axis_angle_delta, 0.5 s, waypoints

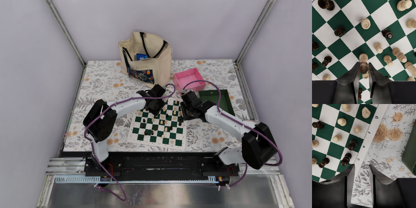R 254 -151 93, 49 13 -86, 25 -97 0, 27. L 297 21 59, 31 -30 -90, -69 -72 1, 15. Camera -175 6 964, 50 2 -86, 0 -100 -2

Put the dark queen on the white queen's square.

right position: 0.0 0.0 0.0; rotation: 0.91 -0.02 0.42 0.1; gripper: 2.8
left position: 0.3 -0.2 -0.4; rotation: -0.35 -0.93 -0.06 0.8; gripper: 0.0
